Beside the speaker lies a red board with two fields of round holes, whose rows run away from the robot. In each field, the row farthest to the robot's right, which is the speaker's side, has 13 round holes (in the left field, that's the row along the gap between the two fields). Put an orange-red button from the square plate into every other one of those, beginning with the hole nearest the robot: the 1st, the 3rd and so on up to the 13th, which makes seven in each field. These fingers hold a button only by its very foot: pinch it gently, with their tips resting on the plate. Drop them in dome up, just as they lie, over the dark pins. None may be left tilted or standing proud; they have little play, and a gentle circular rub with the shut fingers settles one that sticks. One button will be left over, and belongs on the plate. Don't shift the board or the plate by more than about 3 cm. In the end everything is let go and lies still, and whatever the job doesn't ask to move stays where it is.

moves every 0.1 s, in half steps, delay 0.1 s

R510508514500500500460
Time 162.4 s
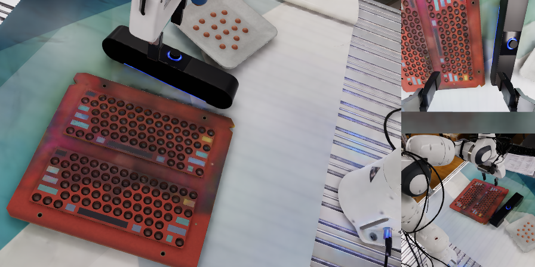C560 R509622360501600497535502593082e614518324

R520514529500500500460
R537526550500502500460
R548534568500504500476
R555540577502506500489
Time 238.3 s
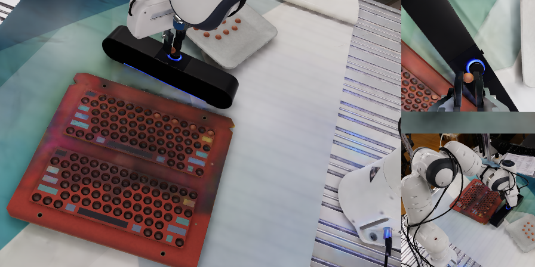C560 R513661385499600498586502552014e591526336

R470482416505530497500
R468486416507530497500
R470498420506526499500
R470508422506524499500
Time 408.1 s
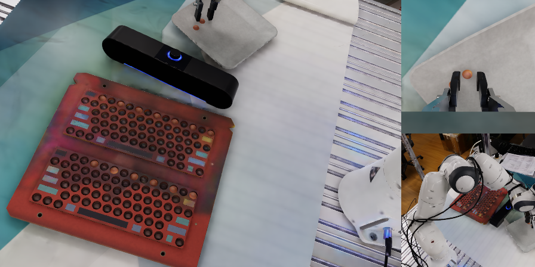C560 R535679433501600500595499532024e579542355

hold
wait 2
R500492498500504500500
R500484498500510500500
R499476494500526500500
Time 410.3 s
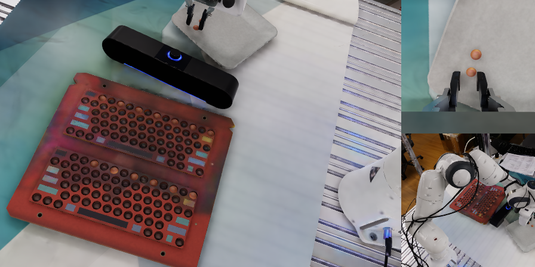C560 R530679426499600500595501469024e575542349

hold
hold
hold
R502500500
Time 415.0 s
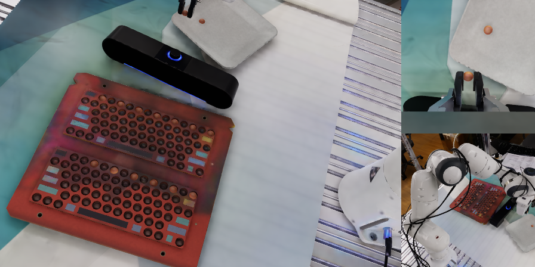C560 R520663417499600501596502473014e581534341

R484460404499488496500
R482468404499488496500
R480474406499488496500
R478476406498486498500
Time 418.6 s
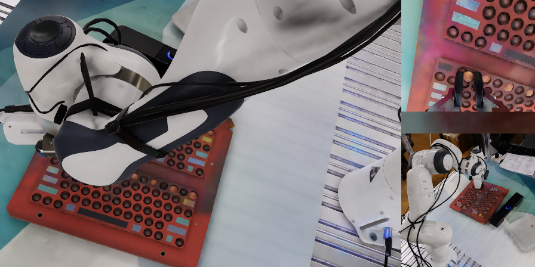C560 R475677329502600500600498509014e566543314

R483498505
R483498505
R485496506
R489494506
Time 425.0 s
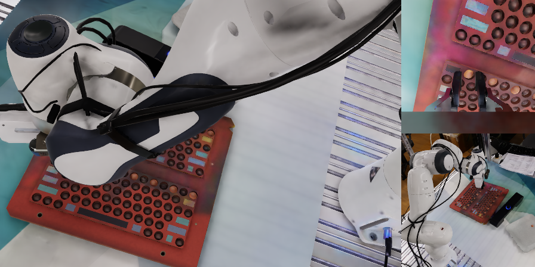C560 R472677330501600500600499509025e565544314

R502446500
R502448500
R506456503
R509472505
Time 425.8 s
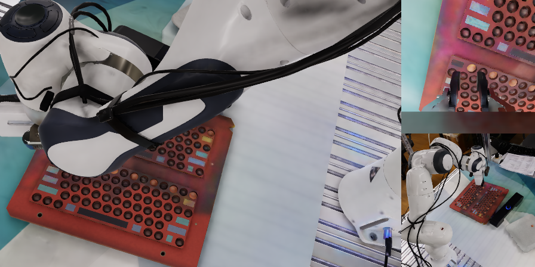C560 R471671330501600500599499510024e567542314

R510494500
R509496497
R505498497
hold
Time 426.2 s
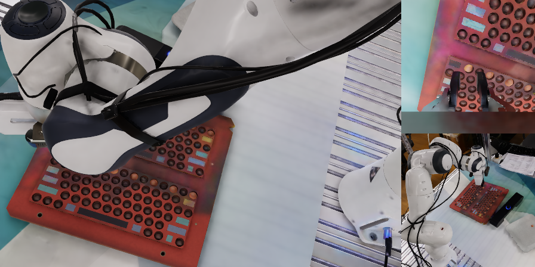C560 R472670330501600500600499510024e568541314

hold
hold
R496502501
R496502501
R496502501
R496502501
R496502501
R496502501
R496502501
R496502501
R496502501
R496502501
R496502501
R496502499
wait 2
R500516500500500500476
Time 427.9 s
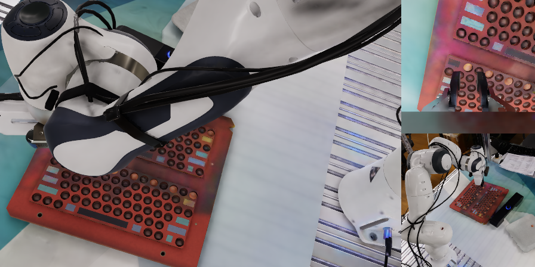C560 R472670330501600500600499509024e568541314

R500526498500500500476
R500532498500500500491
R501530496
R501524494
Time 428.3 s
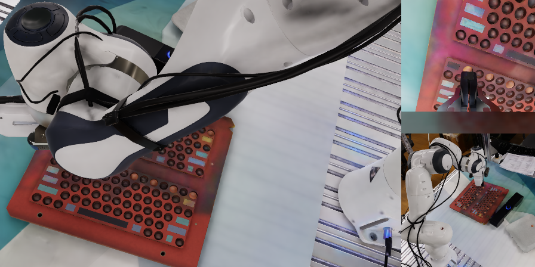C560 R472673330501600501600499509000e567542314

R501516492
R499514492
R499514492
R499514492
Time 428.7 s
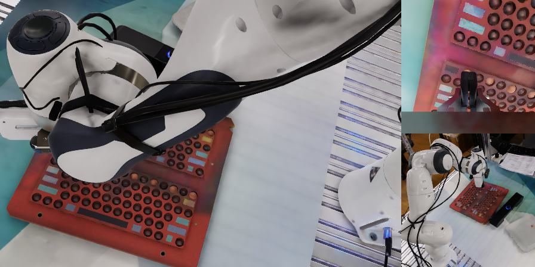C560 R473675331501600502600499510000e566544314

R499516492
R500516490
R498516490
R497512491
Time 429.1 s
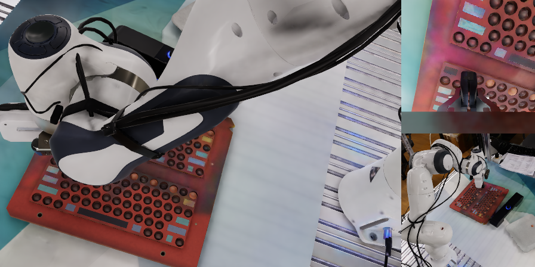C560 R473677331501600502600499510000e565544313

R497510491
R497506491
R497504491
R497504491
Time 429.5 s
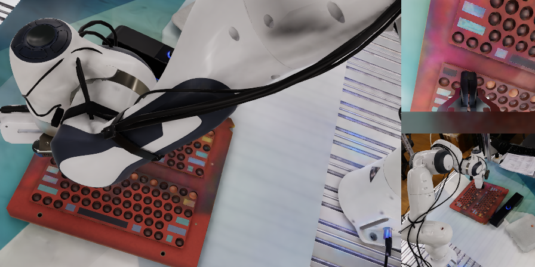C560 R473678330501600502600499510000e565545313

R497504491
R497504491
R497502493
hold
hold
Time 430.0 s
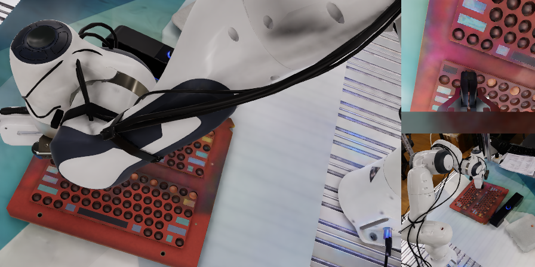C560 R473678329501600501600499509000e565545313

hold
hold
hold
hold
R502474500
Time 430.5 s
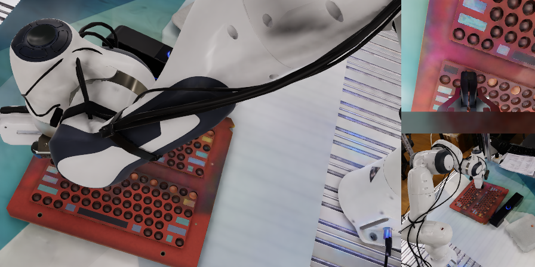C560 R472678329500600500600499509000e565545314

R504446501500496500500
R529438494500494500500
R554438490500492498500
R566450490501492496500
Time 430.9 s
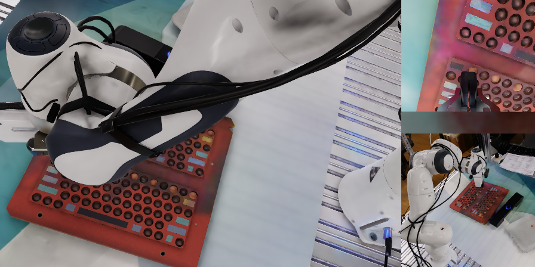C560 R471673329498600500599502511000e567543314

R570480491501492494500
R566500492503494494500
R557514495503494496500
R547518495504494499500
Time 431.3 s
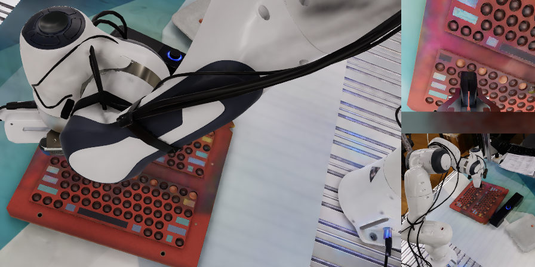C560 R477673327500600499599500513000e570540314

R539512496
R529506498
R522502499
R518502501
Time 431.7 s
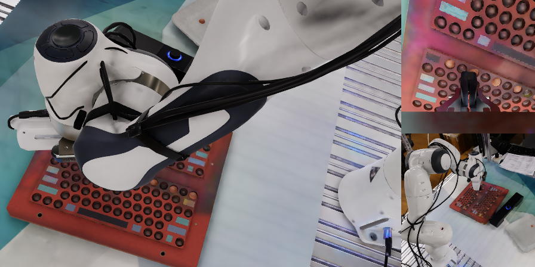C560 R480676327500600499599500514000e570540314

R516504500
R516506500
R516510500
R514512500
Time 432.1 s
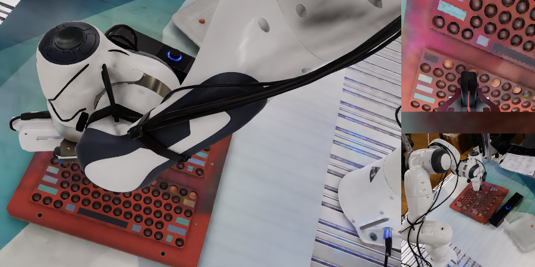C560 R480677327500600499599500515000e570540314

R514512500
R512508500
R512504502
R512500502
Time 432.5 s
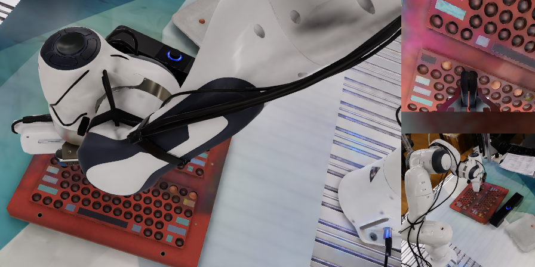C560 R481678327500600499599500515000e569540314

R512500502
R512500502
R512500502
R512500502
R512500502
R516474500
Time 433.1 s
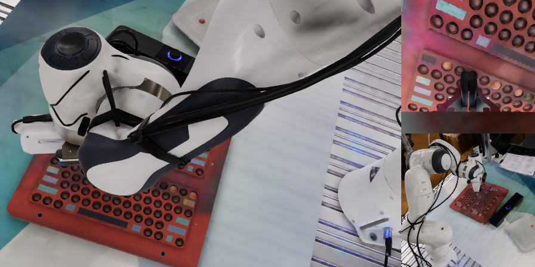C560 R481678327500600500599500515000e569540314

R518446501502496498500
R539438494500494498500
R556436489500492498500
R558448489501494496500
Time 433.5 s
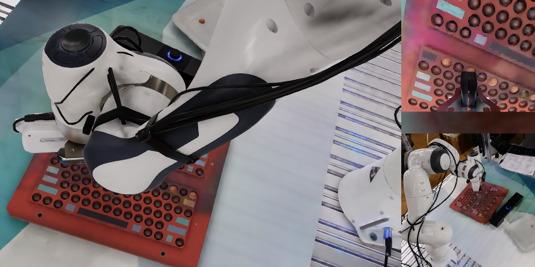C560 R483674326499600500599501517000e572537314

R556474492501494496500
R545496495
R535512499
R524516500
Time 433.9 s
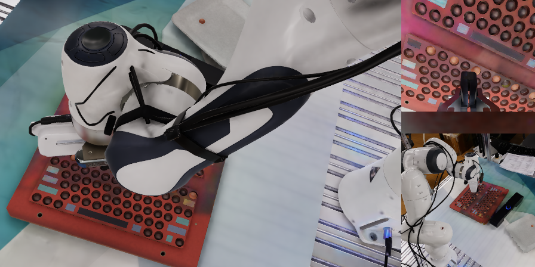C560 R490673325501600499598500519000e576534314

R516510498502496500500
R506506499
R500504498
R496504499
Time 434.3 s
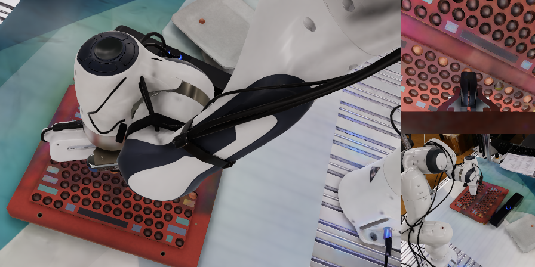C560 R493675325501600500598499521000e576534314

R494506499
R492510499
R492512499
R492512499
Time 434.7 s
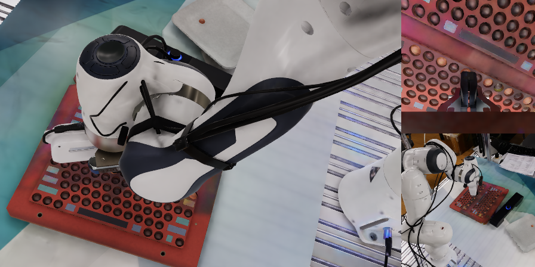C560 R493677325501600500598499521000e576534314

R492510501
R492506501
R492504501
R492504501
R492504501
R492504501
R492504501
R492504501
R492504501
R494504501
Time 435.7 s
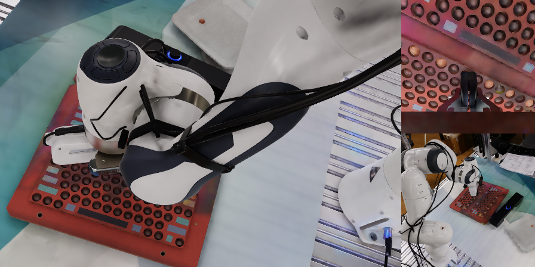C560 R492678324500600500598500521000e575535314

R494504499
R494504499
R495500503
R497494508
R496492510
R496492514
R491490517
R487490520
R484490514
R483494503
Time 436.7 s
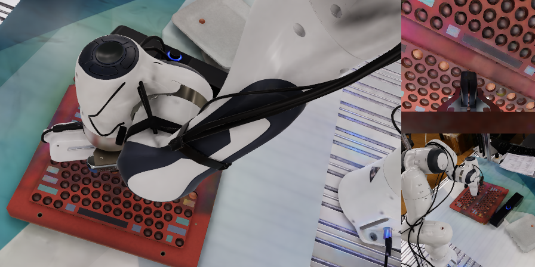C560 R491677327500600501598500521000e575535314

R487494490
R491496482
R497498477
R502500476
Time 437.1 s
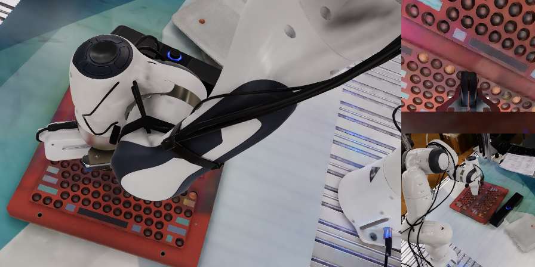C560 R489678326499600501598501522000e573536314

R508500475
R512498474
R520502477
R526500478
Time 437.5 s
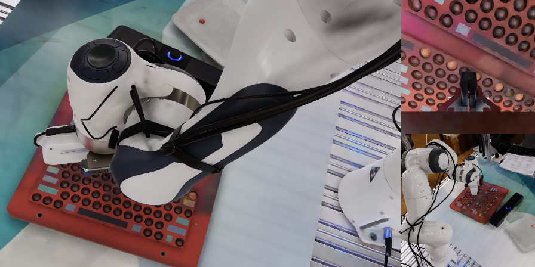C560 R489678324499600500597501523000e573536313

R531498483499506496500
R536498487499506496500
R542496492499506496500
R545494497501506496500
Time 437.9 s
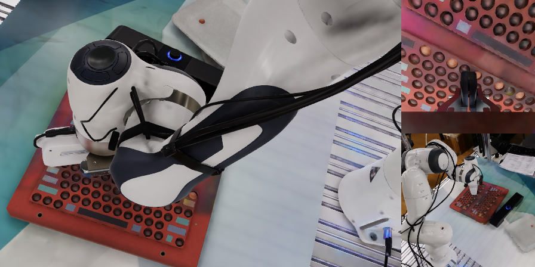C560 R489678324499600500597501522000e574536313

R544494503
R541492508
R536492514
R530488517
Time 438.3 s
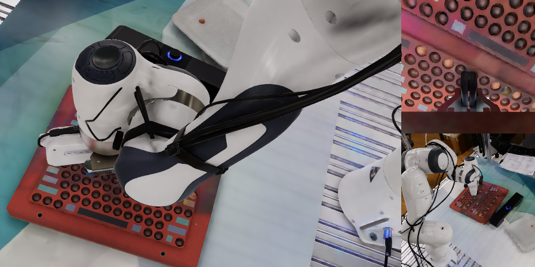C560 R490678324499600500598501522000e574536313

R524490518
R517490521
R512490516
R508490511
R509488505
R510488502
R511488496
R513488492
R513488492
R513488492
R513490492
R513492492
R511492496
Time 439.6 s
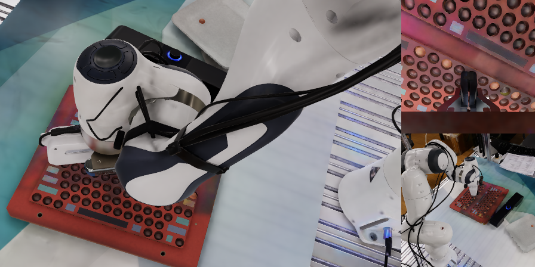C560 R491678324499600500598501521000e575535313

R510494498
R510494498
R510496498
R510496498
R510496498
R500500500500500500500
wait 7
R504470499
R508442499500496500500
R533436493
R558436491500494498500
R566450492501494496500
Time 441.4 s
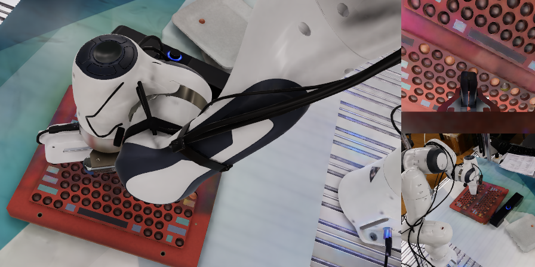C560 R491674323498600500597502522000e577533314

R566478494501494496500
R555498496
R545510499
R534512501
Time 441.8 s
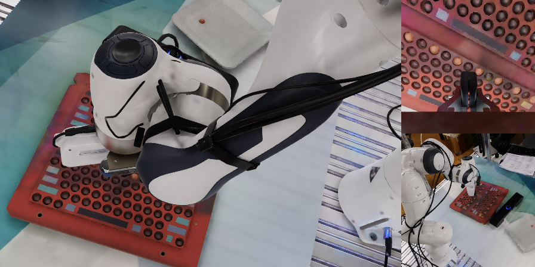C560 R499674322501600499597499524000e581531314

R524508500
R514506500
R508504499
R504504501
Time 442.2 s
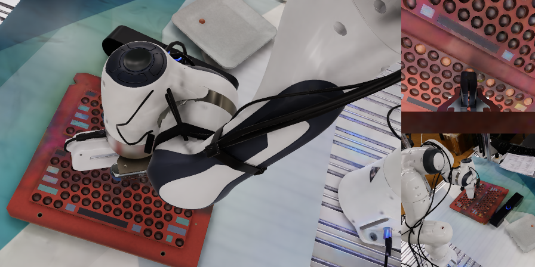C560 R501676322501600500597499524000e581531314

R502506500
R502508500
R502510500
R500508500
